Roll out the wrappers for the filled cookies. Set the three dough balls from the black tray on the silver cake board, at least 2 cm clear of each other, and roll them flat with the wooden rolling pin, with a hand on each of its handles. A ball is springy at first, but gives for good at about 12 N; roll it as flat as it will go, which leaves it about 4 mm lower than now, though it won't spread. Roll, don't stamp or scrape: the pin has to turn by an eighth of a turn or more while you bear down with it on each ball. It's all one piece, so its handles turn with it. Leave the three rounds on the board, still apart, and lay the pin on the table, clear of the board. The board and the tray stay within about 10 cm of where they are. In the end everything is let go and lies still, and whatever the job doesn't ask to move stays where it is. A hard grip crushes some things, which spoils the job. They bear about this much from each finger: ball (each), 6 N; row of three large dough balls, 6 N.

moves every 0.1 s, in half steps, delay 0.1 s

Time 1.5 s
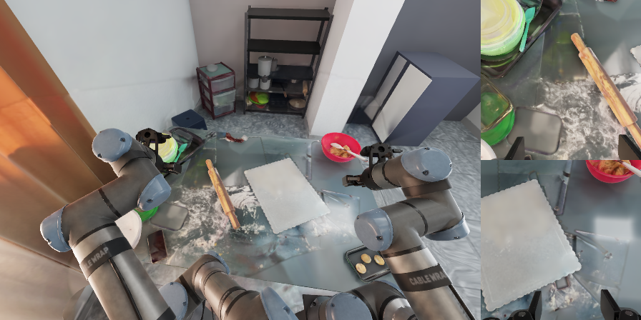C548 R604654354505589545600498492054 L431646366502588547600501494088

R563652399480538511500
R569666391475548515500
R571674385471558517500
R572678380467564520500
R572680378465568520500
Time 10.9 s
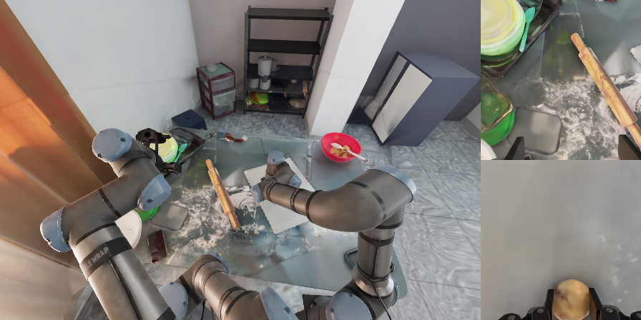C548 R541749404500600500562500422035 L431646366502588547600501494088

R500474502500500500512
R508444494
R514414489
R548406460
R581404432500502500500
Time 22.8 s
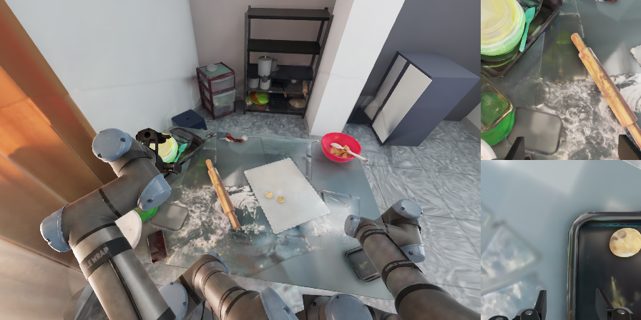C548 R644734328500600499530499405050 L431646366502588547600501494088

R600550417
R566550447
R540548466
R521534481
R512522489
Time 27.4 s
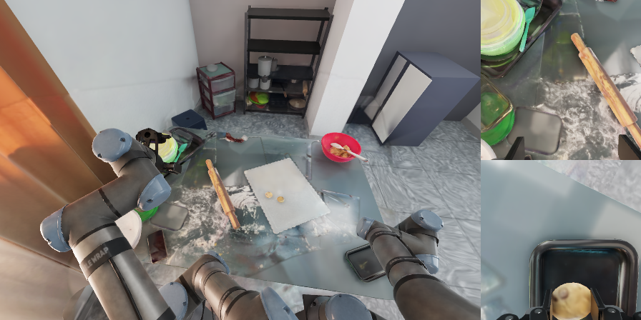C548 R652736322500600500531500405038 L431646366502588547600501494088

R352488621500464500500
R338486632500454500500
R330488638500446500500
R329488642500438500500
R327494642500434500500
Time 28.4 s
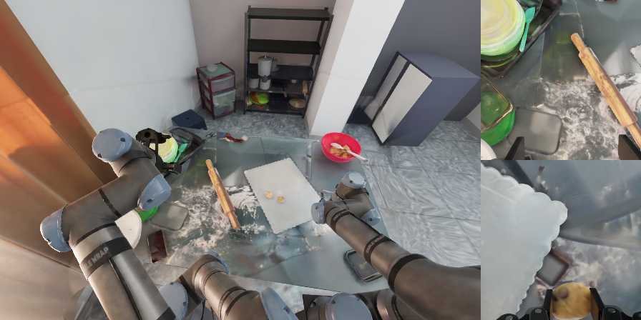C548 R604733362500600500576500435038 L431646366502588547600501494088

R334530636500452500500
R344540628500462500500
R371554606500474500500
R394566587500482500500
R429570559500490500500
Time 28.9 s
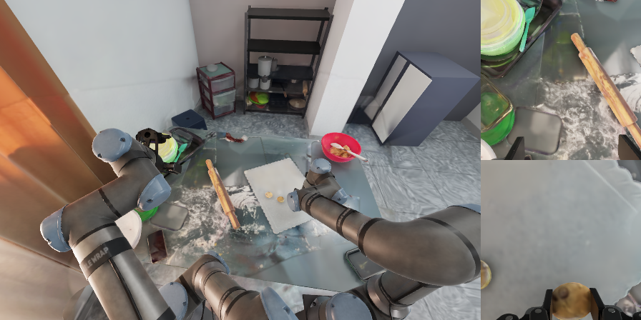C548 R581738382500600500589500455038 L431646366502588547600501494088

R456568536
R475556519
R488546509
R494530504
R498520500
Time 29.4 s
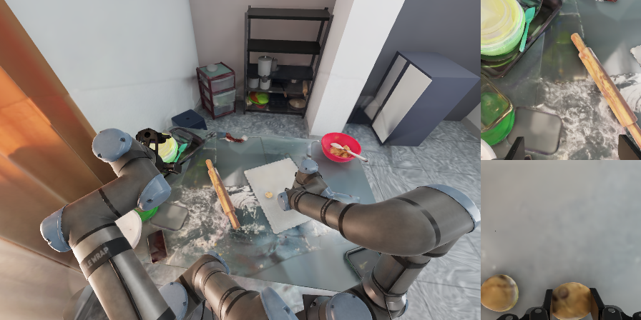C548 R573746388500600500591500458038 L431646366502588547600501494088

R500512500
R500508500
R500506498
R500504498
hold
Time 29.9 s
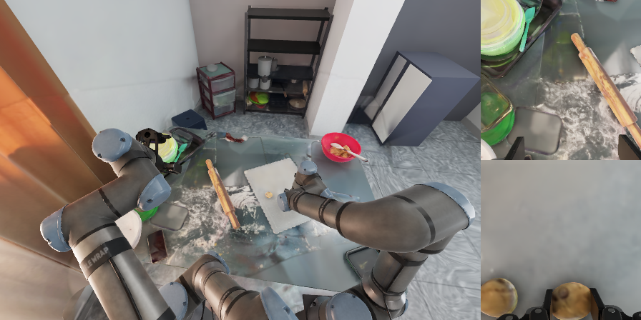C548 R573748388500600500591500458038 L431646366502588547600501494088

hold
hold
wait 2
R500498500500500500521 L502508510500500500472
R500498500500500500521 L505514518500500500472
R500490500500500500521 L512536543498506502472
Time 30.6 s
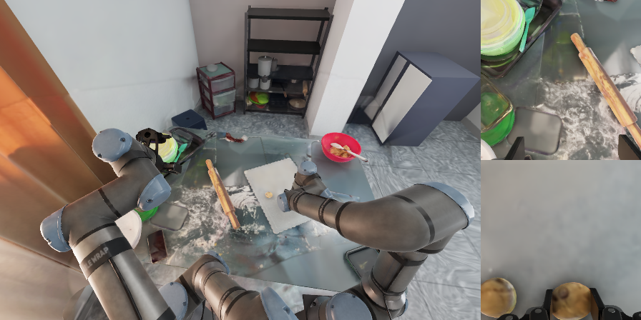C548 R573748388500600500591500458038 L431646366502588547600501494088

R500482500500500500521 L517556567496514502490
R498460500500500500507 L527586603492536508480
R494442502 L536610630489556513500
R482422499500498500500 L543626650483584519500
R468408496500496502500 L548636660477606523500
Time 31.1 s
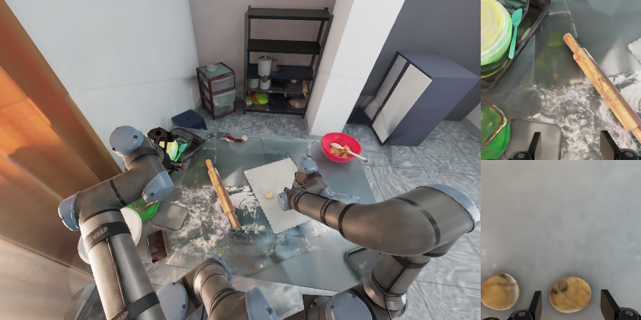C548 R573745388500600499591500458059 L434655378505590544598504482059

R431410485500488504500 L548634658475622527500
R399416477500480508500 L545630652473632529500
R368436468501468512500 L543624644471638529500
R348454463501460516500 L540618636471640531500
R336470460501450520500 L538614630469642531500
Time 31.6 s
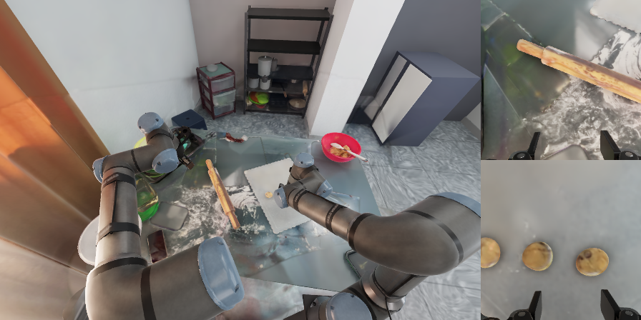C548 R562733385497600499594502465059 L440674401514596525568509427059

R330482458501444522500 L536610626469642531500
R328490458501438526500 L534610625469642529500
R326494456501434526500 L534608625469642529500
R326496456501432528500 L534610627469642529500
R326498456501432526500 L534612631469642529500
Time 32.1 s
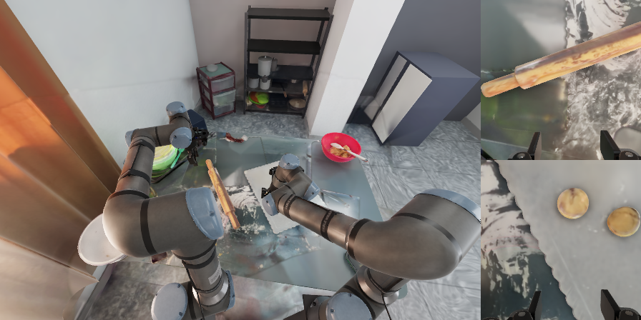C548 R536730379486599497599514494059 L445691420507600501499501400059

R326498458501436526500 L537618638469642531500
R326500458501440524500 L537626646469642531500
R336504460501450520500 L537636652471632529500
R344508461501458516500 L535646655473624527500
R366516466501468512500 L529646639477600521500
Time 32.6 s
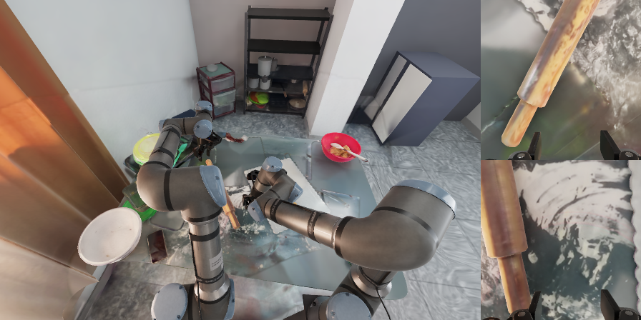C548 R510730373475596491593526525059 L450709441486598488434481428059

R382522470500476510500 L522646623483578517500
R409530476500484506500 L510632590489552513500
R429534481500490504500 L501620560492534508500
R453534488500494502500 L496594534496520504500
R470530491 L491572516498510502500
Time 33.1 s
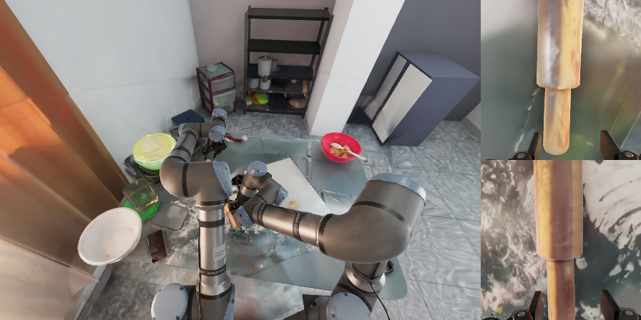C548 R494733368472595488588530536059 L453729458473595487414470460059

R482522497 L492546506
R490514498 L494530500
R494508498 L496518500
R498506500 L498510500
L498506500
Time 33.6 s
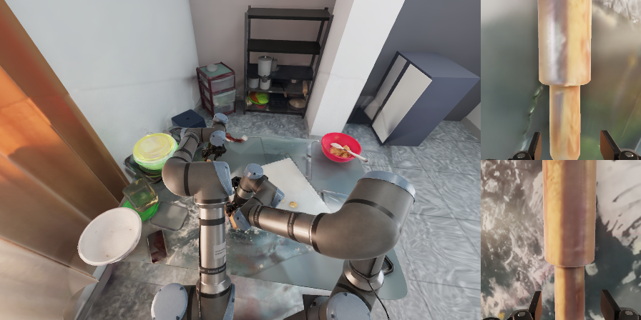C548 R491736368472595488588531537059 L452736460472595488412469463059

L498504500
hold
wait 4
R500504494 L504504496
R501510488 L506510492
R497526482 L505528484
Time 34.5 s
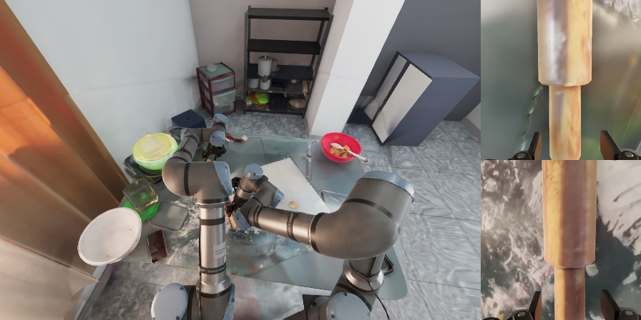C548 R491737368472595488588531537059 L452737459472595488413469463059

R495540476500502500500 L505540480500502500500
R491548478 L501544482
R489550482 L497544486
R489542488 L496536490
R492534492 L494528494
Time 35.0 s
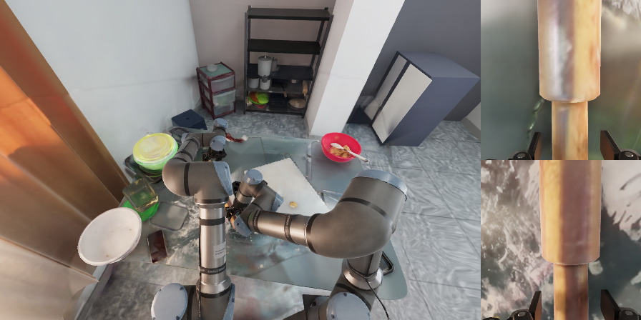C548 R490742365472595488588531537059 L452743457471595487412469463059

R494522496500502500460 L496520496500502500460
R496512498500502500460 L498512498500502500460
R498504500500502500460 L500504500500502500460
R500498500 L500498500
R502492500500500500460 L502492502500500500460
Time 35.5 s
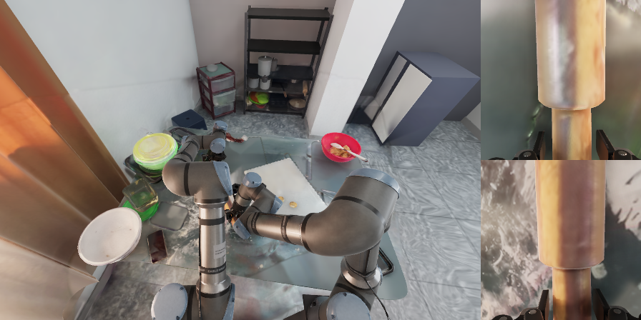C548 R489745364472595488588531536041 L452745456471595488412469464044

R504486502500500500463 L504486502500500500463
R508472504500500500463 L508472504500500500463
R512460505500500500463 L512460505500500500463
R512454507 L514452507
R512452507 L514448507
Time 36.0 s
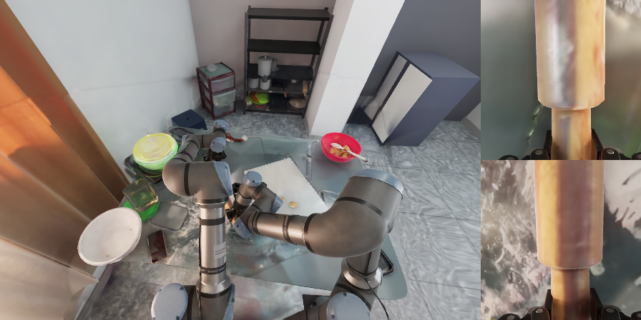C548 R490743364472595488588531536036 L452744456471595487412469465037

R510460506 L512456507
R508468504 L510464506
R506478504 L508474506
R504484502 L504480504
R502490502 L504486504
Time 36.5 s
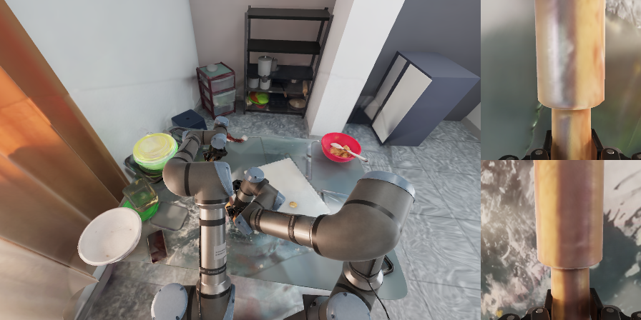C548 R492738365472595488588531536036 L454739457471595487412469465037

R500492502 L502488502
R500494502 L502490502
R500496500 L502490502
L502492502
L502494502
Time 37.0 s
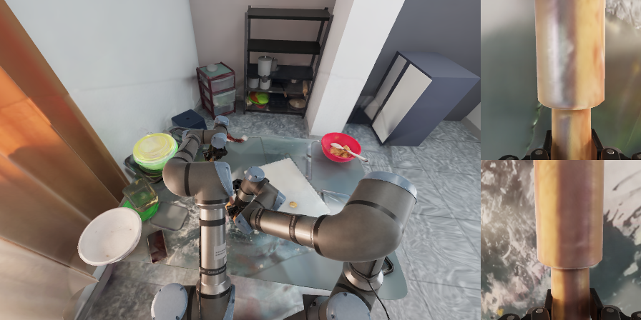C548 R492737365472595488588531536036 L454738457471595487412469465037

L500496502
hold
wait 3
R504494500 L504494500
R510484498 L508486498
R544480494502496496490 L533482488502496496490
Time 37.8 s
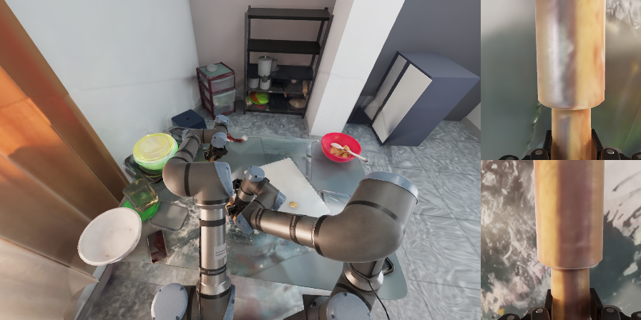C548 R492737365472595488588531536036 L454737457471595488412469464037

R580478488504494492490 L555480479504492492490
R636482488511482479490 L582484462509482480490
R684488485517474469490 L600488447515474469490
R712492494522464459490 L601494435522464459490
R728496499528458453490 L599498427528458453490
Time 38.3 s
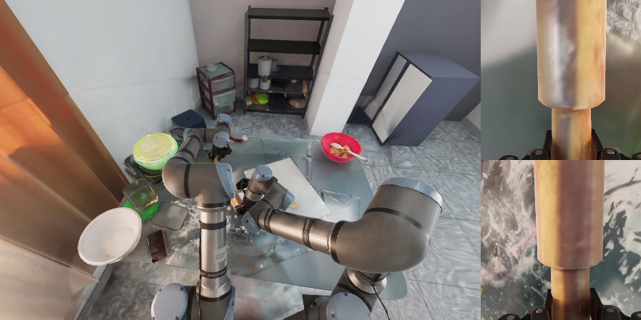C548 R506734364479597490588523542036 L463733454479597490412477458037

R727498507532454448490 L590500422532454448490
R721498514535452446490 L582502418536452448490
R715500522540452448490 L576502414540452448490
R709500526542450448490 L574502412542452450490
R706500530544450452490 L576502408544452452490
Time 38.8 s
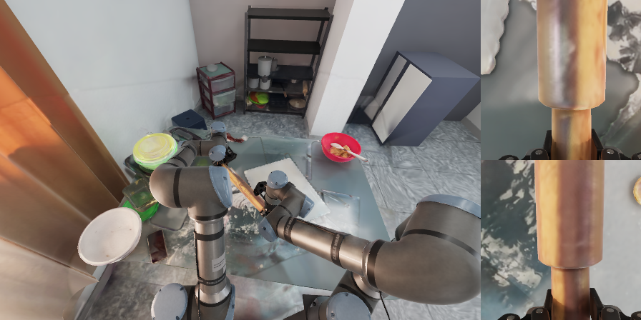C548 R540733365505600506577492563036 L477733442505600505423508437037

R704498534546450454490 L580500406546452454490
R708500534548452456490 L591502400548452458490
R712500536550452458490 L601502395550452460490
R708504528546458464490 L613506399546456466490
R701506521543462470490 L622510402543462470490
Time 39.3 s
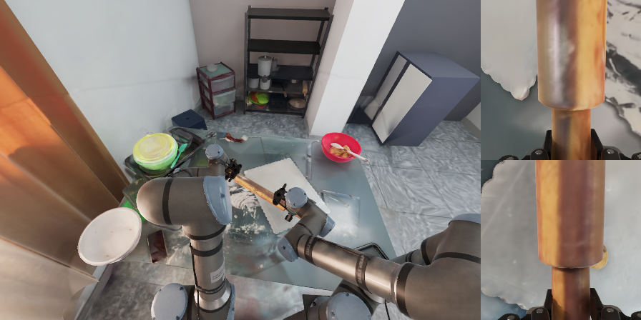C548 R570733371523592533553460574036 L490733429523591533447540426037

R677514508533472478490 L618518418531472479490
R654520497523480485490 L613524433523480485490
R616530491516488489490 L588536452514488491490
R584538490508494494490 L565546467506492496490
R552538492504496496490 L539544480
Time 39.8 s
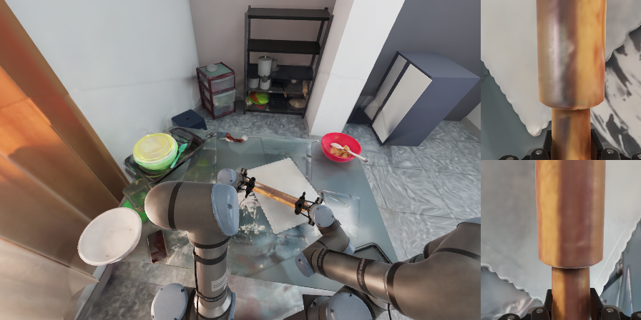C548 R595736372526582551538443573036 L507735418526582551463558428037

R530534493 L522542489
R516526495 L510532494
R510518496 L502522496
R506510498 L498516496
R504506498 L498512498
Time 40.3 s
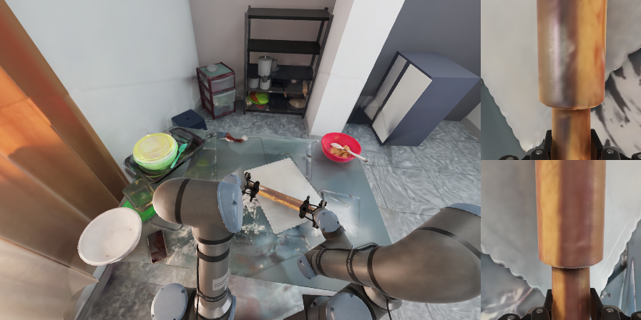C548 R600740372526581553536441572036 L511739416526581552464559427037

R504504498 L496510498
R504504498 L496508498
R504504498 L496508498
R504504498 L496508498
R504504498 L496508498
R504506498496502500490 L496510498498500502490
R504508498494502502490 L496512498494500502490
R504510500492502502490 L496514500492500504490
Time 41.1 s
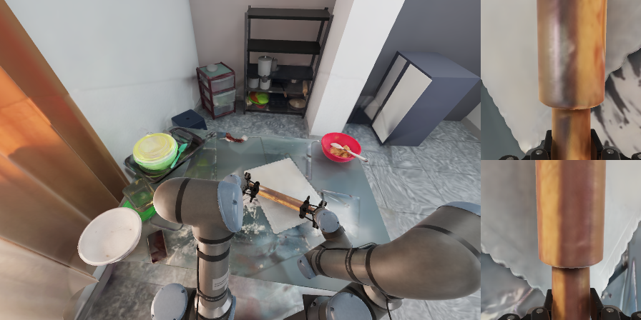C548 R600740372526581553536442573036 L511740416526581552464558427037

R504510500488500505490 L498514502488500507490
R504510502486500507490 L498514502486500509490
R504510502484500507490 L498514502484500509490
R504508502484500507490 L498514502482500509490
R504508502482500507490 L496512502482500509490
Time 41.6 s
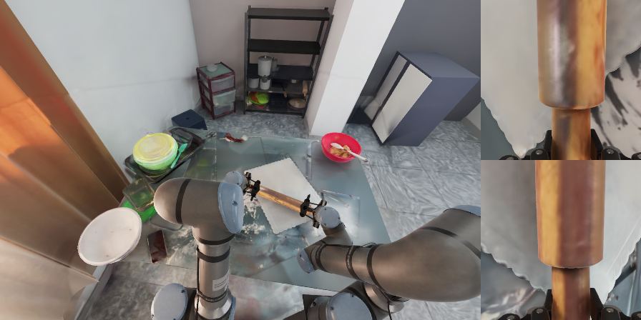C548 R600742372523585548538447576036 L512741416524585548462553424037

R504508502482500507490 L496514500480500509490
R504510500482500507490 L496514500480500511490
R504510500480500509490 L496514498480500511490
R504508500480500509490 L496514498480500511490
R504508500480500509490 L496514498480500511490
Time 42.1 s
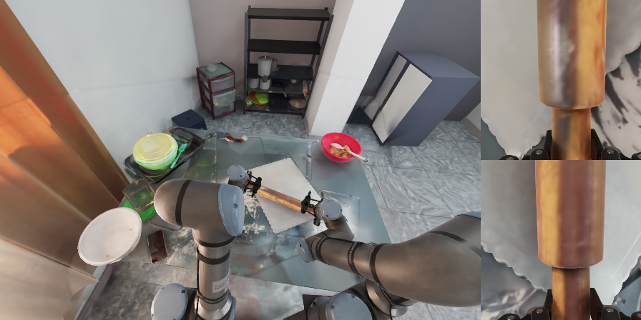C548 R600742373520589540540455580036 L512742417520589540460545420037

R504508498480500507490 L496514498480500511490
R504506498480500507490 L496514498480500509490
R504506498482500507490 L496512498480500509490
R504506498480500507490 L496514498480500509490
R504506498480500509490 L498514498480500511490
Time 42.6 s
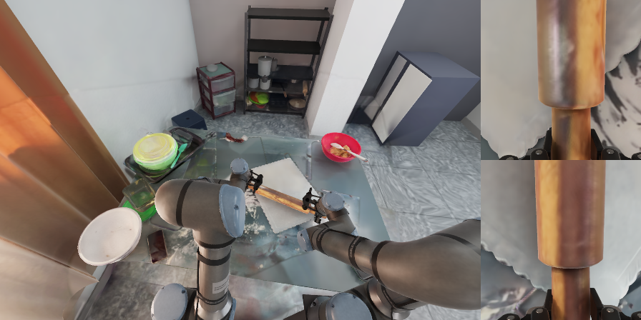C548 R601743373515593532542464584036 L512742417516593532458536417037

R504508498480500509490 L498514498480500511490
R504508498480500509490 L498514498480500511490
R504508498482500507490 L496514498480500511490
R504508498482500507490 L496516498480500509490
R504508498480500507490 L496516498480500509490
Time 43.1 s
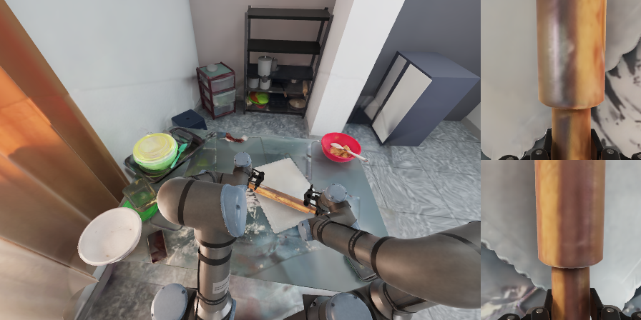C548 R601743373511597523543474586036 L512742418512597523457526414037

R504508498480500507490 L496516498480500509490
R504508498480500507490 L498514498480500509490
R504508498480500509490 L498514498480498511490
R504508498480500509490 L498514498480498511490
R504508498480500509490 L498514498480498511490
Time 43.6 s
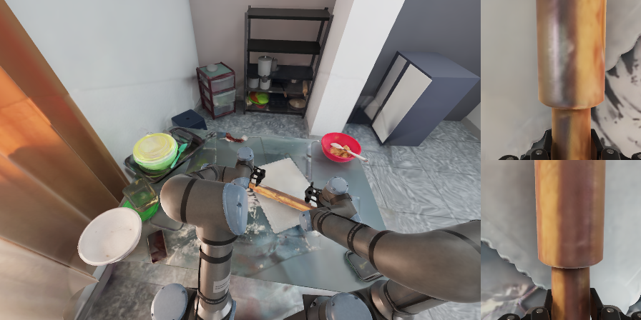C548 R601743374507599515544484588036 L512742418508599515456516412037

R504508498480500507490 L498514496480500511490
R504508498480500507490 L498514496480500509490
R504508498480500507490 L498514496480500509490
R504508498480500507490 L498514496480500509490
R504508498480500509490 L498514496480500509490
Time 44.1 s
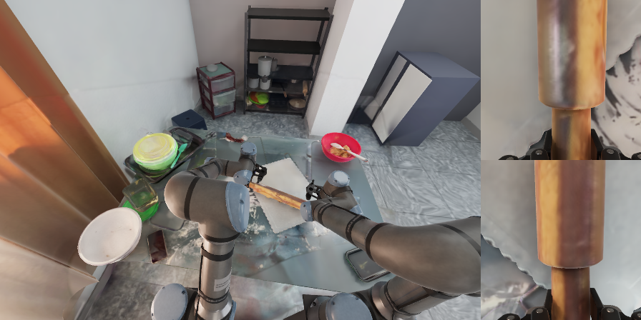C548 R601743374502600506545494589036 L513742419503600506456506411037

R504508498480500509490 L498516498478500509490
R504506498480500509490 L498516498478500509490
R504506498480500509490 L498516498478500511490
R504506498480500507490 L498516496480500511490
R504506498480500507490 L498514496480500511490
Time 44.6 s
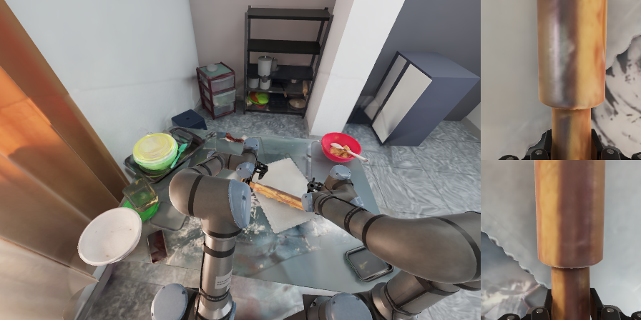C548 R601743375497600497545504589036 L513742419498600496455496411037

R504508498480500507490 L498514496480500509490
R504508498480500507490 L498514496480500509490
R504508498480500509490 L498514496480500509490
R504508498480500509490 L498514496480500509490
R504508498480500509490 L496514496480500509490
